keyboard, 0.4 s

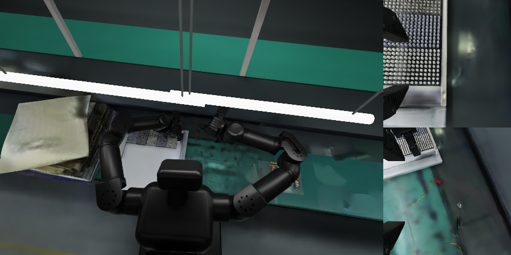R 115 1040 567, -12 96 25, 87 23 -44, 95. L -101 1235 654, -18 97 15, 98 20 -10, 73. Camera 1260, 2 86 51, 100 -2 0

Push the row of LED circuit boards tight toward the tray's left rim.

R> x1 L> d5 r14 s1 x1
